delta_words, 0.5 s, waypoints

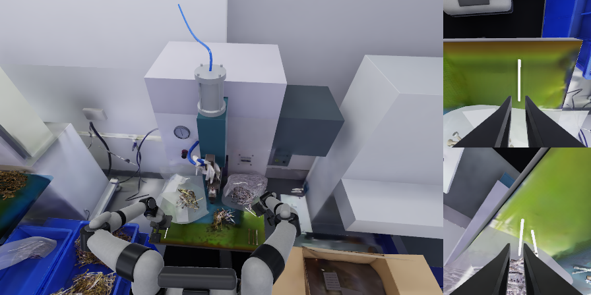R 214 1166 601, -9 97 21, -84 4 -55, 16. L -313 1139 488, 0 100 0, -100 0 9, 15. Camera 1201, 0 72 69, 100 0 0

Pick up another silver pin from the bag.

R left 1 down 17 near 6 cw 1 tipleft 3 open 1 L right 0 open 1
